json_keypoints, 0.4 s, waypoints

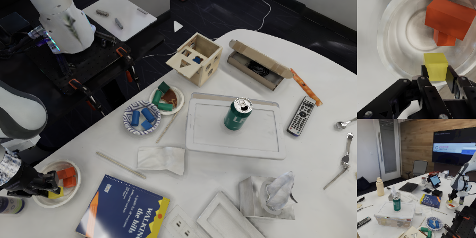R 359 -392 83, 26 -1 -97, 49 86 12, 29. Camera 693 -178 728, -30 34 -89, 74 68 1
{"arm": {"points": [328.0, -390.3, 198.6, 346.9, -413.1, 79.7, 371.2, -370.5, 85.7]}}

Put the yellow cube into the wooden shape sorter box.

{"arm": {"points": [323.5, -386.1, 225.2, 348.0, -393.0, 107.5, 358.2, -375.5, 110.4]}}
